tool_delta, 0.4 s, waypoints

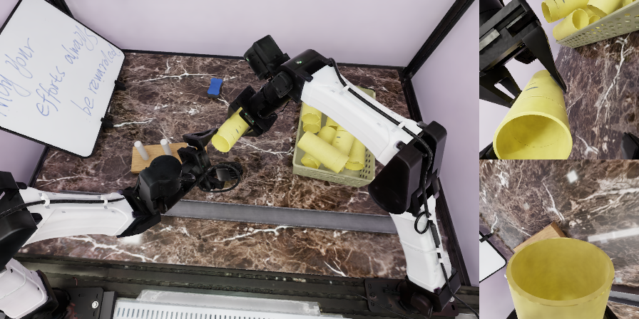R 5 581 395, -53 85 4, 70 47 -54, 52. L -37 585 327, 61 23 76, 28 83 -48, 92. Camera 724, 2 89 46, 100 -2 0

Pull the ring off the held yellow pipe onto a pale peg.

R500500500500500500459 L510485504504504499500
